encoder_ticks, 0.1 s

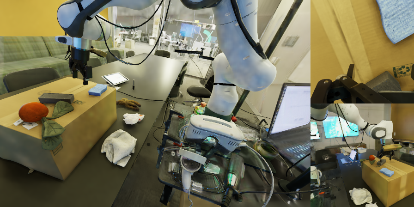R joints 27 35 -25 -94 27 131 -85, 706 96 337, 10 11 -99, -96 27 -7, 85. Camera 198 564 625, 17 -84 -52, -95 -28 15
2360,2441,1761,977,2352,3536,1085,85

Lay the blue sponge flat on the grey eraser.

2347,2413,1756,939,2303,3512,993,85
